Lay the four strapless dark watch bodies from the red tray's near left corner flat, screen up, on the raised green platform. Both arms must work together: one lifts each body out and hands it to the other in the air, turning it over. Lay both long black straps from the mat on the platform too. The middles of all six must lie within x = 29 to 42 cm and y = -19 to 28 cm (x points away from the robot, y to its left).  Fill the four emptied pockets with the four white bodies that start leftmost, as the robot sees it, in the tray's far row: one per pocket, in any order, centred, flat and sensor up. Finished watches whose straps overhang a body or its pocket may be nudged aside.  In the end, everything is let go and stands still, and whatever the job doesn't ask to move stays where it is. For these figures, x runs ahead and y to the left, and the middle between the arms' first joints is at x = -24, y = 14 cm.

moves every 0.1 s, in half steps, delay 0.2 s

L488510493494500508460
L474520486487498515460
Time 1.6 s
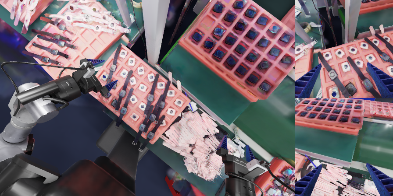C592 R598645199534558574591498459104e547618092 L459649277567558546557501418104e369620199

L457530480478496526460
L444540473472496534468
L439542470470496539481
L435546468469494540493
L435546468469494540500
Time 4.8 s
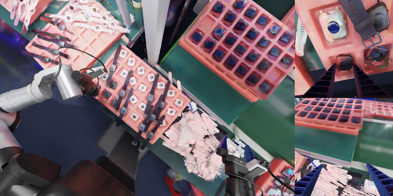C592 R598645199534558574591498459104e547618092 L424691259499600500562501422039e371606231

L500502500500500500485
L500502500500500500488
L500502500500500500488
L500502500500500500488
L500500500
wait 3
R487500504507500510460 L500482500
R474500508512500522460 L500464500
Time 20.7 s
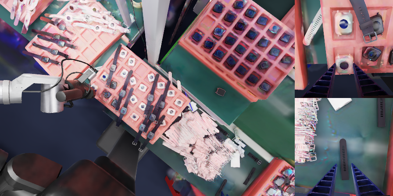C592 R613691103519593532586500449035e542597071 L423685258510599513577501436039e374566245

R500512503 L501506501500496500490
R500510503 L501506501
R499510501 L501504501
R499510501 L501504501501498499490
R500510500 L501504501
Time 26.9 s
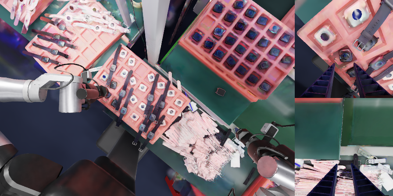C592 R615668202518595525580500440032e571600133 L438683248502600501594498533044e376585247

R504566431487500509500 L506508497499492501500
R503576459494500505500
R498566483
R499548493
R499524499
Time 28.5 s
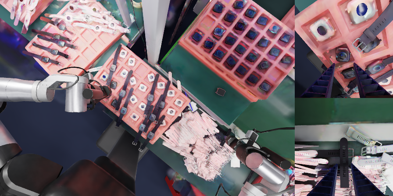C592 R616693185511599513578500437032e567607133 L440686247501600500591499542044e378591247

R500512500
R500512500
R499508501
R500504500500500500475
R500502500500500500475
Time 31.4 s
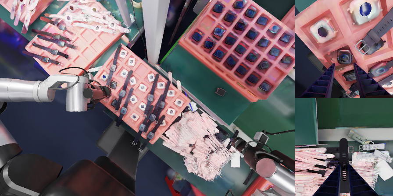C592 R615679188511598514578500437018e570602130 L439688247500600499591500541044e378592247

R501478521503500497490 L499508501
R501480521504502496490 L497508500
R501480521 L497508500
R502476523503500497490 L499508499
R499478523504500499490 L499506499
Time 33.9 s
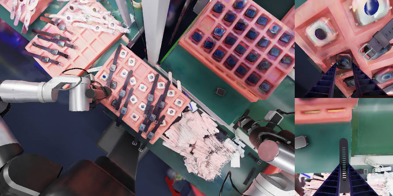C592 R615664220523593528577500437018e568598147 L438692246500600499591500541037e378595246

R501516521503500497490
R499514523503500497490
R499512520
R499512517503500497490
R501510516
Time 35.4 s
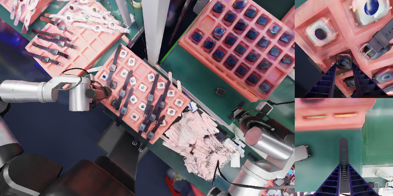C592 R615674229526591532577500437018e564601155 L438692246500600499591500541037e378595246

R501510501
R501510501
R500508500
R500508500
R500510500
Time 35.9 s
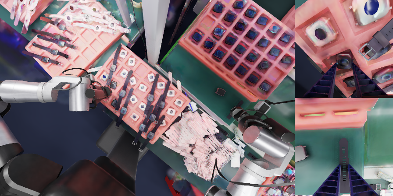C592 R615676229526591532577500437018e563602156 L438692246500600499591500541037e378595246

R500508500
hold
hold
hold
hold
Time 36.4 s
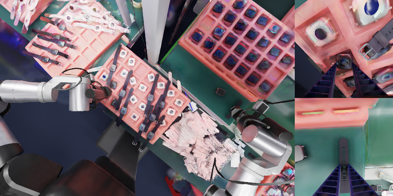C592 R615678229526591532577500436018e563602156 L438692246500600499591500541037e378594246

R501500501500500500514 L497482500
R500500500500500500514 L497462500
R500500500500500500510 L506432500
L513412499
R500482497 L533430500499520487490
R497464497 L544458497495538474490
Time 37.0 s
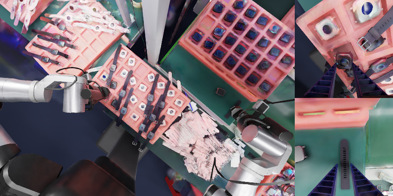C592 R615678230526591532577500437030e563602156 L438682245500600498591501542037e377588247

R490444495501500499530 L550472492494542470490
R485434492503500500530 L554474493495540472490
R465448495515502513517 L557474493497540470490e495504494
R446470495526508525500 L558474495500540467490e493512493
R434484488529512533500 L560476491501538466490
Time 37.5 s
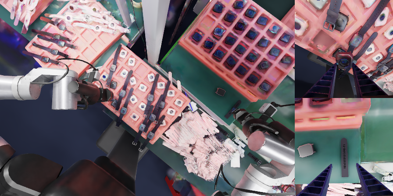C592 R612666228524591534577503436058e566601150 L452672243521597490598479508037e376579248

R424482489533510538500 L560476493504538466490
R424482486531510539500 L558474492505536465490
R424482486527510540500 L560474493507536463490
R425480488526510542500 L558474492510534464490
R427480489527508543500 L561474492510532464490
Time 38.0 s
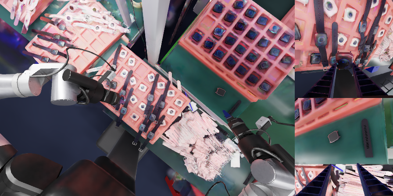C592 R593661226499582557562545436060e565610132 L468665240546586479581450471037e375584246

R425482488525508545500 L560474491511532462490
R425482488521506546500 L561472495514530459490
R425482488518504546500 L560472493517528460490
R424484486517504547500 L560474493517526460490
R424484486515502549500 L561472492518524458490
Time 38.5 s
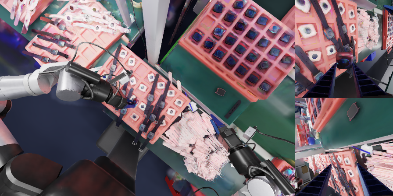C592 R572655223472562574531578446060e558620121 L484658237566569470545432442037e377595244

R424482486515500549500 L561472495520522457490
R427482486514498550500 L560472493521520458490
R425486485511494550500 L560472493521518458490
R427486486511492550500 L560472491523516457490
R428484488510492548500 L558478492524514455490
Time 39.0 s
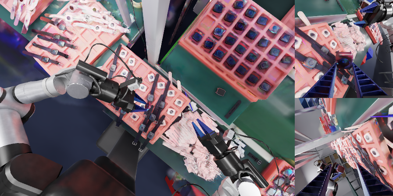C592 R551650220449532580492591459060e547629117 L501651234582545464502436423037e382611240

R437488494507492546500 L564486486517510468490e550560475
R442490500506490541500 L568496482509504480490
R438496525502494523500 L560502479506502489490
R435498547500498506500 L549510482
R448496546 L527504491
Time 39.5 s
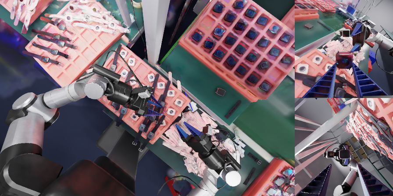C592 R533647219436503577460584463060e538635121 L518647230588526461477453415037e393625234

R462498538 L509500497
R472498534
R474498530
R485498517501500501472
R494498505501500501472e509496497
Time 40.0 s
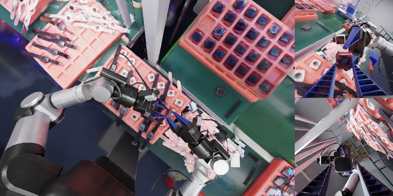C592 R522647230436503577459583463060e533638125 L522648228589526461477453415037e398627234

R500500500500500500484e510496493
R499500499500498500488
R500500500500500500488
R500500500500500500488
hold
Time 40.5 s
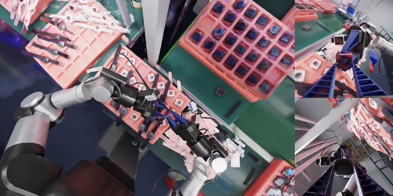C592 R521646231436502577458583463045e534638126 L522648228589526461477453415037e398627234

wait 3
L499498501500500500516
L499498501500500500516
L500500500500500500511
hold
hold
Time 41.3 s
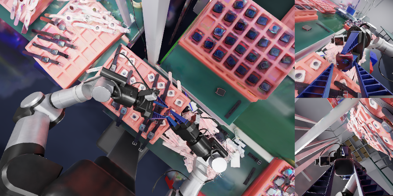C592 R521646231436502577458583463045e534638126 L522647228589526462477453415050e398627234

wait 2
L481496506
L463492516
R515500486 L452496531510502505493
R531500474 L449502539518502508493
R543508487501506483490 L465510538531504512495
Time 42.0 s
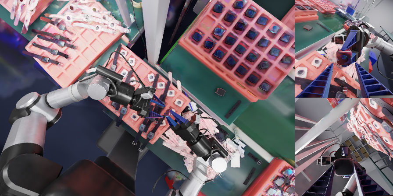C592 R521646230435502576459583463045e534638126 L518646230588527461476454415050e395625235

R545512504500510467490 L479518530542508515500
R547510521500510456490 L488518528545512516500
R551512534500510450490 L489522529545514518500
R551510540500508448490 L492522532543516520500
R548512540497504448490 L493522531540518520500
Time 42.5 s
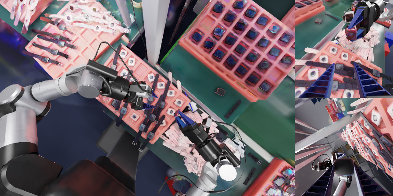C592 R533650231443518580479591464045e540635123 L510651240581550469475481405044e391616243

R548512540496502449490 L492524532539520521500
R550512541495502447490 L490524534540520523500
R550512541492498447490 L490524536540522523500e540484525
R547510541492496450490 L491524531536524524500e546488523
R550512541489496450490 L492524532533524524500
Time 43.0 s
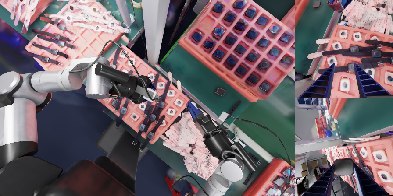C592 R548655241462546580524589460045e549629128 L508657250564574481459512410044e399608252

R548516540486494450490 L492524535533526527500
R548514540485490451490 L492524535532528528500
R550516538483490453490 L492524535530528526500
R551516540480488453490 L489524535527528529500
R548516540479486454490 L489524535526530531500
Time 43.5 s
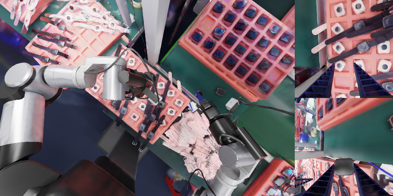C592 R562659251486568571563562453045e557619141 L505664259541591494434525429044e413604258

R548516540477486455490 L490524536523530530500
R548518537476486457490 L489526535522528532500
R541522532473486460490 L490524534520530533500
R536526527471486464490 L491524531519530535500
R529538522481490477490 L492528529515524530500e559470499
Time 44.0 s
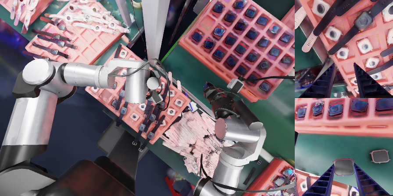C592 R575664261510583555587520454045e556607161 L502671268514599508411516457044e428599260

R526550516491496487490 L492530524509520524500e554444505
R517558503495500494490 L492536521507510513500
R504552502 L494540520506502503500
R503530500 L496530504
R500508500 L494512500
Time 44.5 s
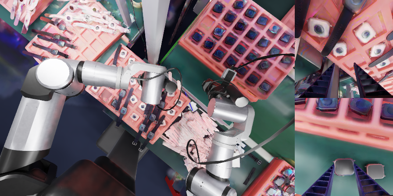C592 R581675266521586546591500459045e548601174 L501679274497598517404501474044e441592259

hold
hold
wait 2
R499500501500500500514 L503504497500496503500
R500502500500500500510 L509506495500492503500
R500502500500500500506 L507514496500494500500
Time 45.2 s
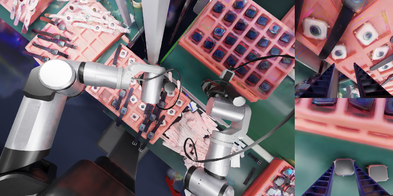C592 R582678266521587545591500459046e547602176 L500682274496598517404501473044e441593259

L501524501
L497520500e510488499
R499488499 L503508497e517480501
R497478497 L513496505
R500476497 L513498499
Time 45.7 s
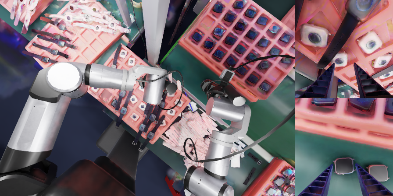C592 R581677266521587545591500459054e547602176 L501686272495599516405500470044e444594258

R500480497 L511498498
R500488497 L508498500
R500488497 L504498502e511482500
R499486496 Le510478502
R500484497 L500496506
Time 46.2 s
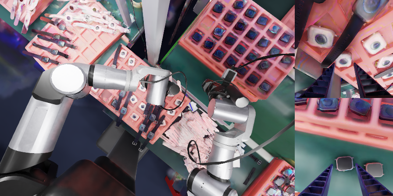C592 R581673265521587546591500459054e549601174 L504686272495599516405500470044e447593257

R500486497
R500486497
R500488497
R500488497 Le508482500
R500490497 Le508480500
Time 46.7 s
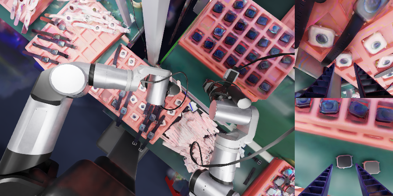C592 R581669264521587545591500459054e551601172 L504685272495598517405501470044e448590257

R499490499 L500496506
R500490497
R500490497
R500490497
R499492499
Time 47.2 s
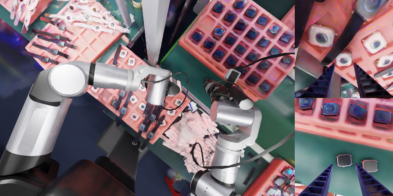C592 R581667264521587545591500459054e552601171 L504685272495598517404500470044e449588258

R500496500 L501504501e510486499
L501508501e511488498
L500508503
L500508500
L500504500
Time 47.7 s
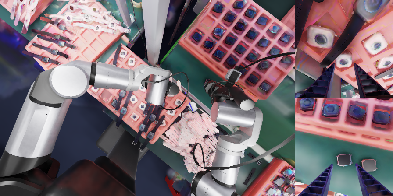C592 R580666264521587545591500459054e552600171 L504686272495598517405501470044e450587257

hold
hold
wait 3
L500506500
L500510500
L500510500
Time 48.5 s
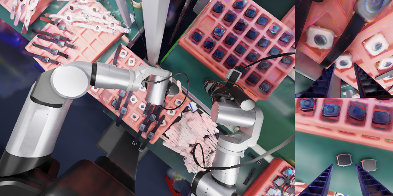C592 R580665264521587545591500459054e552600171 L504687272495598517405501470044e450587257

L500506500
L500502500500500500482
L500502500500500500482
L500502500500500500488
L500500500500500500488
